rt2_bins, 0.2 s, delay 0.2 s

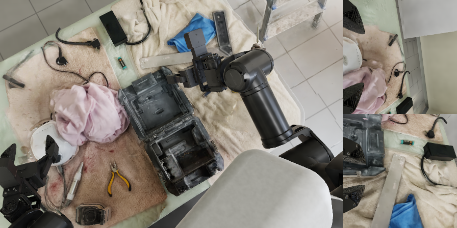R 474 -147 53, 46 23 -86, -6 -96 -29, 40. L 494 325 170, 80 -24 -55, -29 -96 1, 92. Camera 196 35 1076, 16 -10 -98, -52 -86 0

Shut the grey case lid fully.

0 128 127 126 126 130 128 255 128 128 128 128 128 128 0
